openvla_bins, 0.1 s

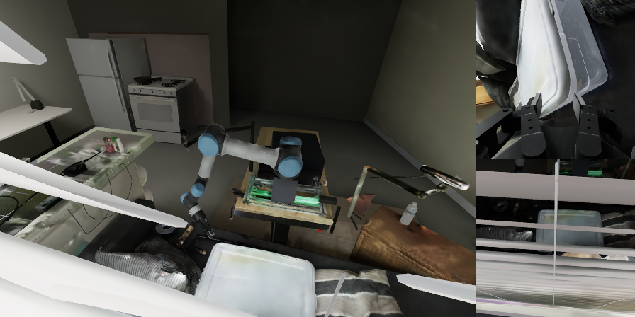R -165 460 1376, 60 73 -34, -27 58 77, 41. Camera 990, 0 -85 -53

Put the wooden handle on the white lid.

121 127 134 135 119 134 123
